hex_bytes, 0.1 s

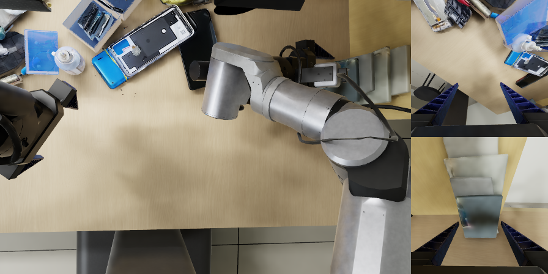R 396 793 85, 92 38 5, 5 1 -100, 102. L -145 718 -14, 16 99 -5, 57 -5 82, 103. Camera 859, 16 99 -3, 99 -16 0

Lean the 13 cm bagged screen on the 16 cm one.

7FD7FB7B1800800800000800800800800800800000
